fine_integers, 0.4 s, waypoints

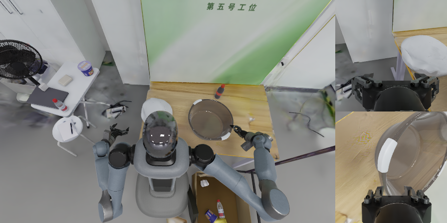R 288 -533 194, 64 19 -75, 45 69 56, 52. L 305 328 143, 79 -23 -57, -26 -96 2, 103. Camera -176 -24 1310, 47 0 -88, 3 -100 2
28826,-53303,19371,8817,23429,5802,5215,30466,32782,14328,26403,-3424,13869,10320

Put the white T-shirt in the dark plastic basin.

34387,-43690,23192,11627,21253,9058,6517,30466,32783,14328,26403,-3424,13869,10320
